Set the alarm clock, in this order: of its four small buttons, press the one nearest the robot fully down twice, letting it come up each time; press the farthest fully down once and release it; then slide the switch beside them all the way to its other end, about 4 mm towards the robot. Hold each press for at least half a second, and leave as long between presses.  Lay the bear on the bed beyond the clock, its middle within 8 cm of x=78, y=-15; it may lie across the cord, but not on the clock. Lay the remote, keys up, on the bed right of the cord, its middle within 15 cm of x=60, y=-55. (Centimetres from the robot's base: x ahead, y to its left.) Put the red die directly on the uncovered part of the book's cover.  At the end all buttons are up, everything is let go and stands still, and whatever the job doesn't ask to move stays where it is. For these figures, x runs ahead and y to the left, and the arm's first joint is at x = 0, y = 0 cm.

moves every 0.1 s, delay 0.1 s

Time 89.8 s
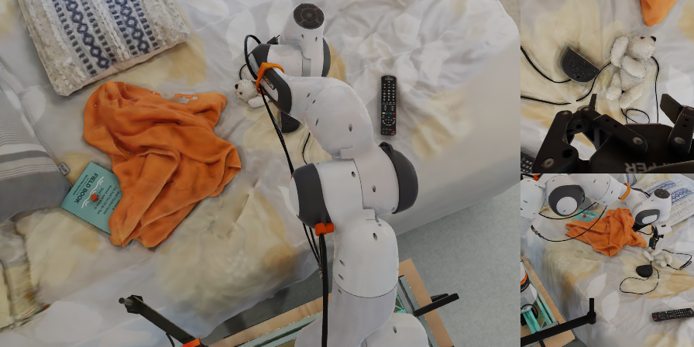C572 R516807424485598516436479574088e542698306

done
